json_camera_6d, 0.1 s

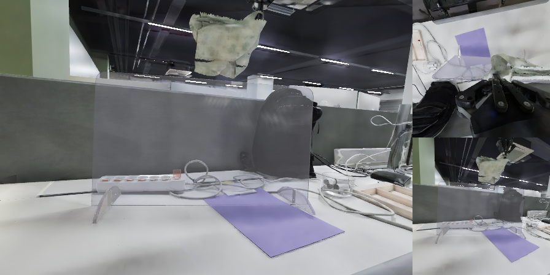R 141 -328 547, -8 99 11, -98 -6 -20, 1. Camera 282, 5 -99 -10
{"arm": {"position": [0.141, -0.328, 0.547], "rotation": [0.187, 0.121, -0.975, -0.979, -0.062, -0.195], "gripper": 0.001}}

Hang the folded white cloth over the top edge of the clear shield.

{"arm": {"position": [0.145, -0.341, 0.557], "rotation": [0.125, 0.102, -0.987, -0.991, -0.038, -0.129], "gripper": 0.000}}
